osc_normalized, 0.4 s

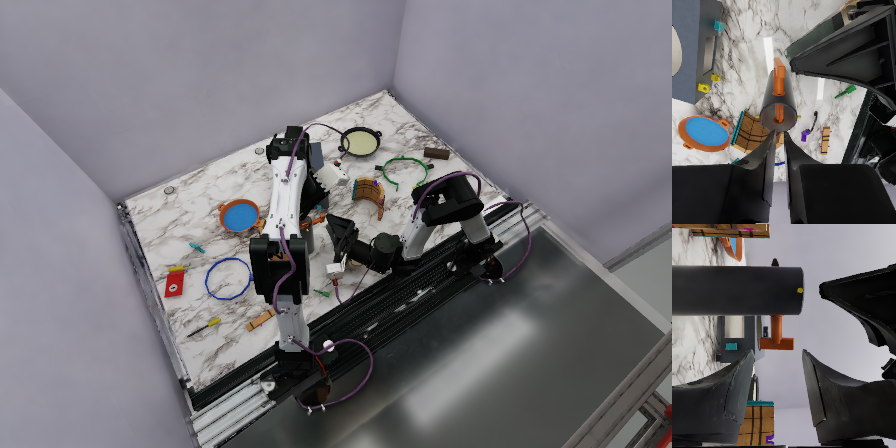R 256 54 125, 85 52 4, -7 3 100, 56. L 288 111 191, -1 -27 -96, -100 2 1, 9. Camera -183 311 940, 45 -29 -85, -54 -84 0

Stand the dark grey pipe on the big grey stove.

[-0.005, -0.001, 0.017, 0.012, -0.004, -0.004, -0.34, 0.003, 0.001, 0.000, 0.002, 0.003, 0.000, 0.80]
